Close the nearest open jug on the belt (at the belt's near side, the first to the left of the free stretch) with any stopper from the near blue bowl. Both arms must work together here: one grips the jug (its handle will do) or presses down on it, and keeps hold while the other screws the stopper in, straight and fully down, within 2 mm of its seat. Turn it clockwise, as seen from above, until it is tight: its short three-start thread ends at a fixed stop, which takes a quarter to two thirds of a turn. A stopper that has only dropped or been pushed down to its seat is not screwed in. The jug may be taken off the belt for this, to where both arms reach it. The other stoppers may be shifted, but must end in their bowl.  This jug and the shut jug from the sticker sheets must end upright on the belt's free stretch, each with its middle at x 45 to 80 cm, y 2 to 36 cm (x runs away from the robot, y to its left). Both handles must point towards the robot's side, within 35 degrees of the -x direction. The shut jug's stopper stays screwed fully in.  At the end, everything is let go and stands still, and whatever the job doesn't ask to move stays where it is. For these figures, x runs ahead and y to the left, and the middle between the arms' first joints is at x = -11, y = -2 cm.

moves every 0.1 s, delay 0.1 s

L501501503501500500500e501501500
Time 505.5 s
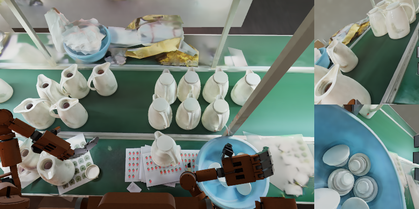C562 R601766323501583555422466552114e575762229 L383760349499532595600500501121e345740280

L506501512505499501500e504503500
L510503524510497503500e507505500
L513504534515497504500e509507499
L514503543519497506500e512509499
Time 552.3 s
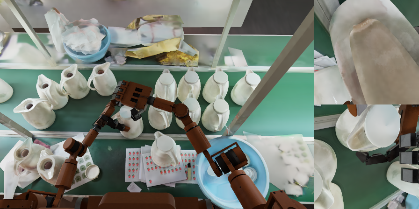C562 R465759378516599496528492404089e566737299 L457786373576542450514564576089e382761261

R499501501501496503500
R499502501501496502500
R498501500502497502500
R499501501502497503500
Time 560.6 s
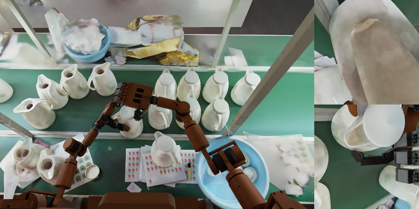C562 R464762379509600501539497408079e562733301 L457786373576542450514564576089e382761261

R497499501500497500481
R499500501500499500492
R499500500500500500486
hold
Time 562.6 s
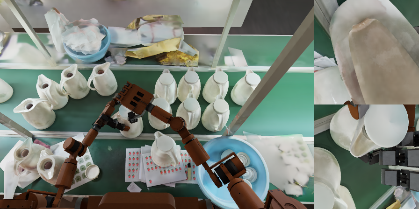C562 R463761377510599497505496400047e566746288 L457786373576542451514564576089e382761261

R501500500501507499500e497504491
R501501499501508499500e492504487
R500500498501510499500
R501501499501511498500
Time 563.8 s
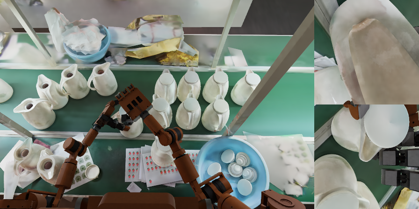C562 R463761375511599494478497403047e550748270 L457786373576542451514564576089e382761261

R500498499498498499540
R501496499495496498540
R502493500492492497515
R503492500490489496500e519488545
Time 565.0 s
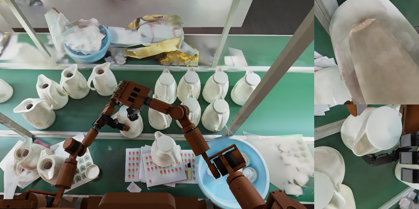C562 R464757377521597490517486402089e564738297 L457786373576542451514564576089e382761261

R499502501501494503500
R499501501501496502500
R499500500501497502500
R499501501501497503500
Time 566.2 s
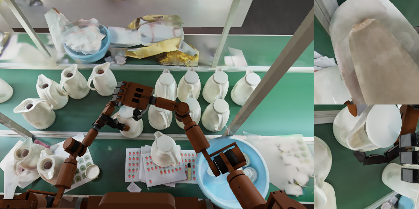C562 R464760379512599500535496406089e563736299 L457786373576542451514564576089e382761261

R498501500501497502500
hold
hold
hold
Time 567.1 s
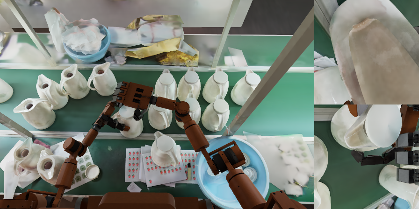C562 R463761379509600502539498408068e562733301 L457786373576542450514564576089e382761261

R498502501499498500493
R498502501500499500487
R499502501
hold
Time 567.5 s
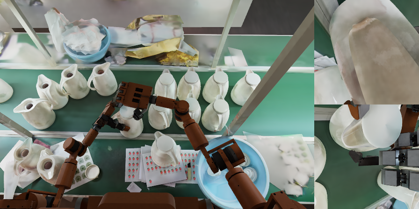C562 R463761380509600501541498409049e561732302 L457786373576542450514564576089e382761261

hold
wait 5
R500500500500503500500
R500500499500507500500
R501501498500511499500
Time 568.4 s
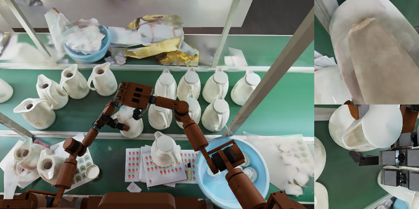C562 R463761380509600501538498407048e561733300 L457786373576542451514564576089e382761261

R501502497500514499500
R501502498500511499500
R501502498500510499500
R500501498500511499500
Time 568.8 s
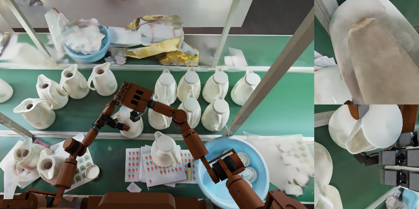C562 R463761379510600499521497402048e563742293 L457786373576542451514564576089e382761261

R501502498501511499500e511511493
R501501499501506499500e512506500
R501501500501506499500
R500501499500509500500
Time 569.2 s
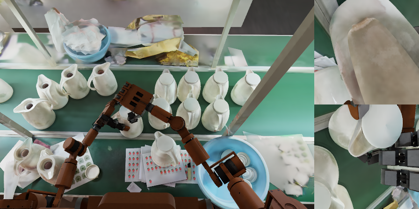C562 R463761378510599498509497400048e566746289 L457786373576542451514563576089e382761261

R501501499500511499500
R502501500501508498500
R501501500501508498500e490504486
R499501498500510500500e482503479
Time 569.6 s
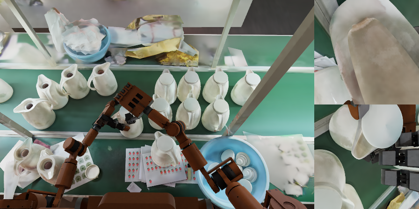C562 R462761377510599496495497400048e562748283 L457786373576542451514563576089e382761261

R500502499501511498500
R499501498500507499500
R498502497500506499500e486499485
R499501498500508500500e483497482
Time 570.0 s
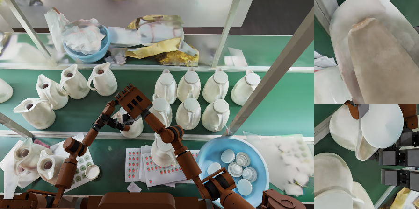C562 R462761376510599495482497402048e553748273 L457786373576542451514563576089e382761261

R501501500501505498500
R499501498
hold
hold
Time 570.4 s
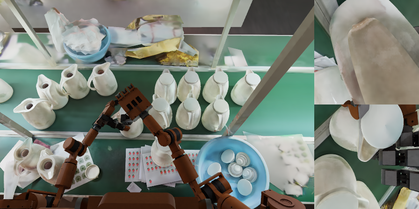C562 R462761376511599495476498403048e549748270 L457786373576542451514563576089e382761261

R501499500497497499540
R502497500494495498540
R502493500492492497515
R502492499490489496500e518488544
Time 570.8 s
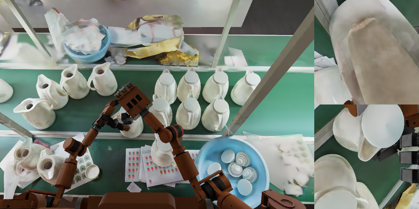C562 R463760376514599490481493402088e550746274 L457786373576542451514563576089e382761261

R502492500491486496500e529486554
R506494505494485495500
R503496504497484499500
R501498504501484503500
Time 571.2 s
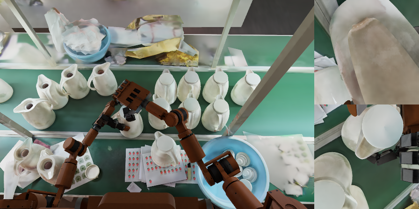C562 R464757376522596483501483402089e558740291 L457786373576542451514563576089e382761261

R500500502500491503500e514494516
R499500501500494503500e510496510
R500502503502493503500
R499502501501493504500
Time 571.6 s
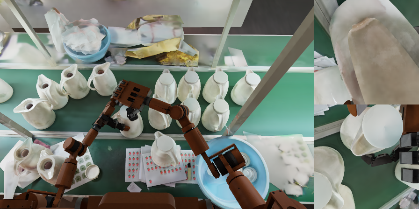C562 R464758377521597489517485402089e563737298 L457786373576542451514563576089e382761261

R499502501501494503500
R498500500501496502500
R499501500501496502500
R499502500501496503500
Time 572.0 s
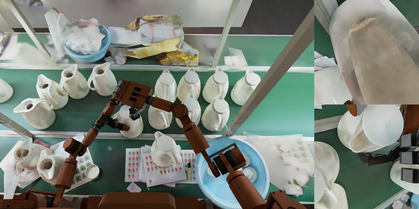C562 R464759378519598493524488404089e563736298 L457786373576542451514563576089e382761261

R498501500501496503500
R499501501501496503500
R499502500501497503500
R499502500501497503500
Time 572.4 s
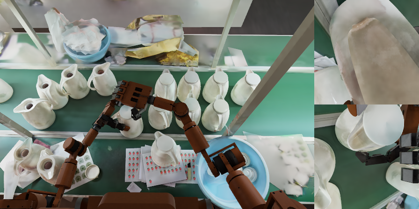C562 R464760379515599497530492405089e563736299 L457786373576542451514563576089e382761261

R499502500501496502500e502496506
R499500500500497502500e503496506
R499500501501497502500
R498501501501497502500
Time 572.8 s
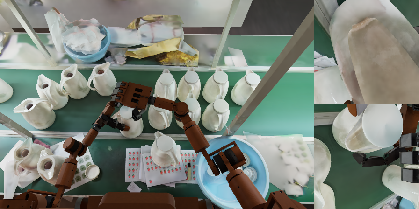C562 R463760379512599499535494407089e563735300 L457786373576542451514563576089e382761261

R498501500501497503500
R500502501501497503500
hold
hold
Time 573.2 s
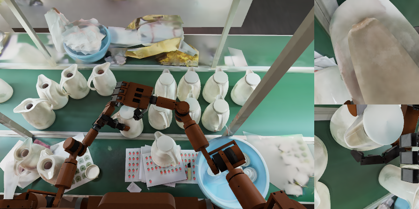C562 R464762380509600501538497408089e562733301 L457786373576542451514563576089e382761261

hold
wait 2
R499500500500499499491
R497500500500498499491
R497500501500498500481
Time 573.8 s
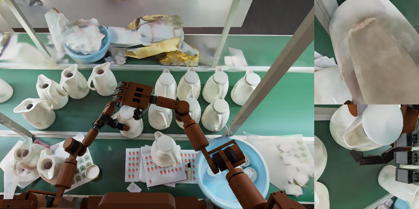C562 R463761380509600501539497408079e561732301 L457786373576542451514563576089e382761261

R498501500500498500481
R499501500500499500492
R499500500500499500486
hold
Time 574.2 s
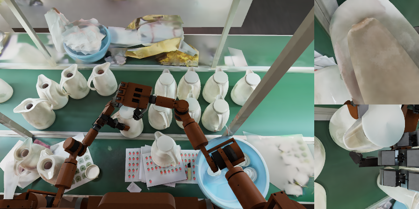C562 R463762379509600501542497409048e560730302 L457786373577541451514564576089e382761261

hold
hold
hold
hold
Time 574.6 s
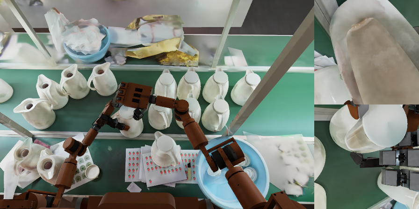C562 R463762379509600500542496409047e561731302 L457786374577541451514564576089e382761261

R500500500500504499500
R501500499500508499500
R502502498501512499500
R501502498501514499500
R501504498500510499500
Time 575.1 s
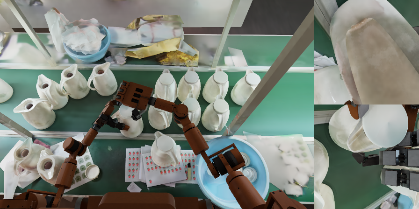C562 R463760379509600499529497404047e562737297 L457785374577541451514564576089e382761261

R500501498501509499500
R500501498501511499500
R500501498501511499500e511511493
R501502499500507499500e512505501
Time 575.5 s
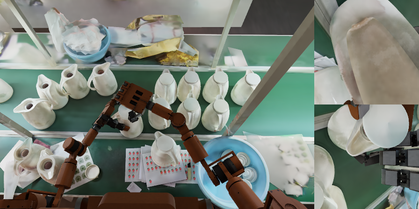C562 R462760378509600498514497401047e564744290 L457786373576543451514563576089e382761261

R501500500501506499500
R501501500501510498500
R500501499500511498500
R501502501501507498500
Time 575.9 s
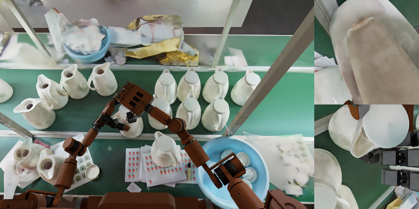C562 R462760377510599497501497400047e565746287 L457786373576543451514563576089e382761261

R500501499501507499500e491504487
R499501497500510499500e482504477
R501502499501511498500
R500502499501507499500
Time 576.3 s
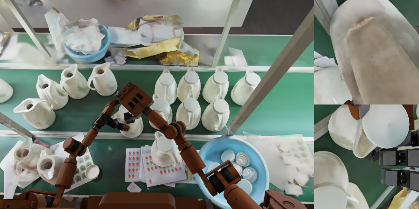C562 R463760377510599496488497401047e559748280 L457786373576543451514563576089e382761261

R499502498500506499500
R499501498500508499500
R499502499500505499500e489498489
R499502498e501500501
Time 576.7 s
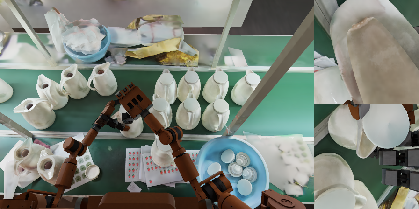C562 R462760376509599495477497403047e550748271 L457786373576543451514563576089e382761261

hold
hold
hold
R500499500497497499540
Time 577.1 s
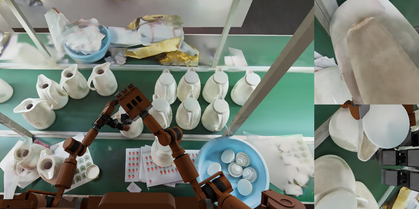C562 R462760376510599495477497403047e550748271 L457786373576543451514563576089e382761261

R501497499495495498540
R502494499492491496515
R502491500490489495500e517485546
R503491501492487496500e527483553
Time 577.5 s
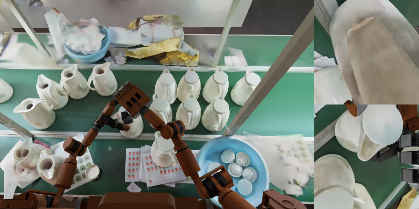C562 R462759375515598487486489402089e552745278 L457786373576543451514563576089e382761261

R505493504495485496500
R503497504497484499500
R501500504500484502500
R500499502500491502500
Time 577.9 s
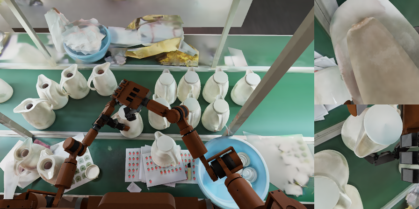C562 R464757377522596486508484402089e561738295 L457786373576543451514563576089e382761261

R499500500500494503500
R499502502502493503500e506497506
R499502501501493503500e505497506
R499502502502494503500
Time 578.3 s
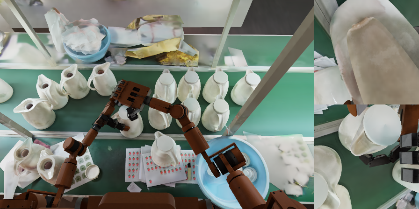C562 R463758377520597490520486403089e563737298 L457786373576543451514563576089e382761261

R499502501501496502500
R499501500500497502500
R499502501501496502500
R499501500501496502500
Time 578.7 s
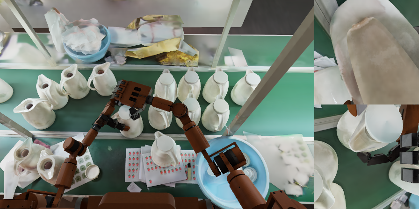C562 R464759379518598494526489404090e564736299 L457786373576543451514563576089e382761261

R499501500501496503500
R499502501502496503500
R499502500501496503500
R499501500501496502500
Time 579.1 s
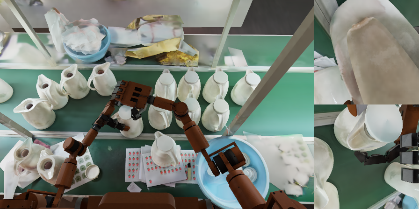C562 R464760379515599498532493405090e563735299 L457786373576543451514563576089e382761261

hold
R499501500500498502500
R499502501501497502500
R499502500501496502500
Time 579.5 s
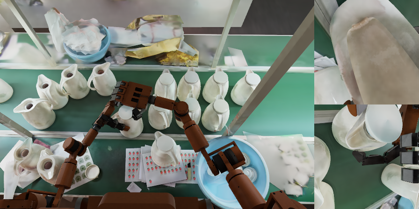C562 R463761380512599500536495407090e562734300 L457786373576543451514563576089e382761261

R499501500501497502500
hold
hold
hold
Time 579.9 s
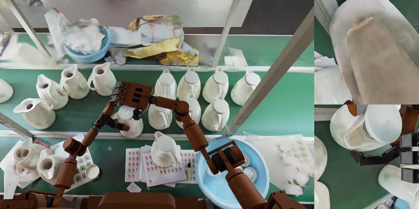C562 R463761380510600501539497408090e561733301 L457786373576543451514563576089e382761261

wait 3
R499501501500499500491
R499502501500498501491
R499502501500499501481
R498501500500499500481
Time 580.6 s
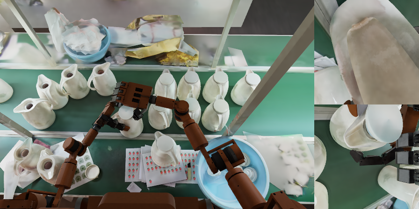C562 R463761380509600501540498408069e560731302 L457786373576543451514563576089e382761261

R499502500500498500492
R499501501500498501486
hold
hold
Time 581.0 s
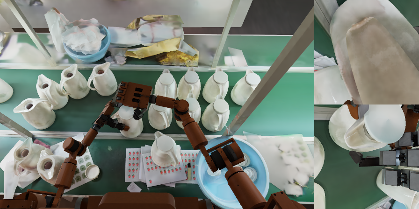C562 R462762380508600501542497409048e560730303 L457786373576542451514564576089e382761261

hold
hold
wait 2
R500500499500504499500
R500500498500508499500
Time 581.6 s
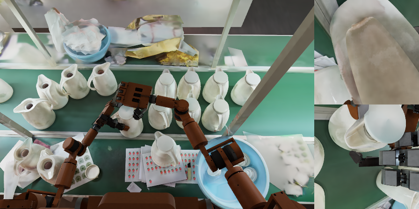C562 R462761380509600501542497409048e560731302 L457786373576542451514564576089e382761261

R501500498501512499500
R502503497501514499500
R502503499501510499500
R501502499500510499500
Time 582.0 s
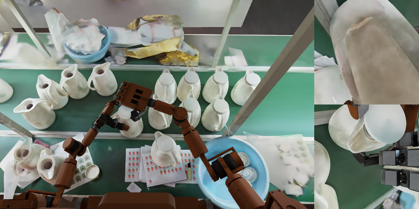C562 R462761379510600500526498404048e562740294 L457786373576542451514564576089e382761261

R500500498500511500500
R501501499501512499500e511513491
R501501499500507499500e512506500
R501501499501506499500
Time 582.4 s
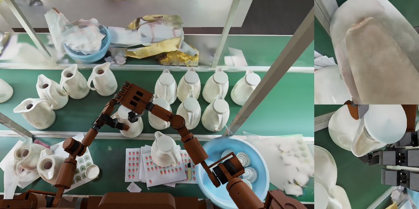C562 R462761378510600498511497401048e564745289 L456785374577541451514564576089e382761261

R500500498501509499500
R501501499501511499500
R501501499501507499500e498505492
R501501500501508499500e492504488
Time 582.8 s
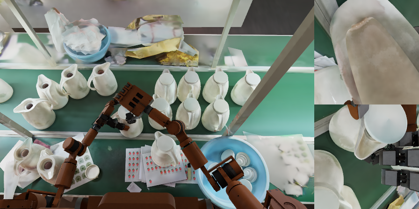C562 R462761377510599497499497400048e563747284 L457786374576542451514564576089e382761261

R500500500501511499500
R501501499501511498500
R500501499500507499500
R500500499500506499500
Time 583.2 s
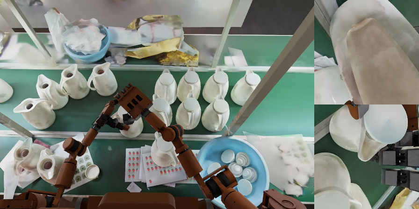C562 R462761376511599496486498401047e555748276 L457786374576542451514564576089e382761261

R500500498500508500500e483498482
R500500499501505499500e492499490
hold
hold
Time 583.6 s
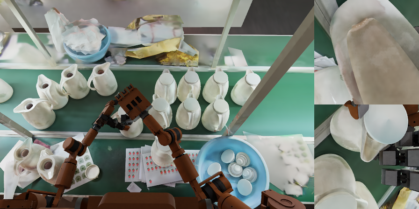C562 R462762376511599495478498402047e550748270 L457786374576542451514564576089e382761261

hold
R500499499497498500540
R501497499494496499540
R502493499492492497514
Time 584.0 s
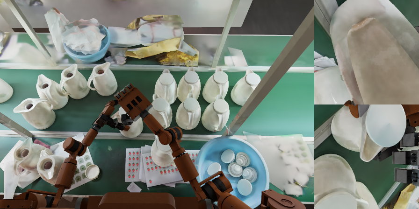C562 R462762376512599493480495402081e551747272 L457786373576543451514563576089e382761261

R503491499490489495500e515487542
R503492500492487496500e526486550
R507493506495485495500
R503496505498484499500
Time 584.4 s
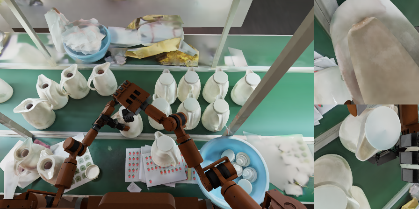C562 R463758375519597483496484401089e556742287 L457786373576543451514563576089e382761261

R501498504501484502500
R500500501500491502500e514493517
R500500501500495503500e511497511
R500502504502494503500
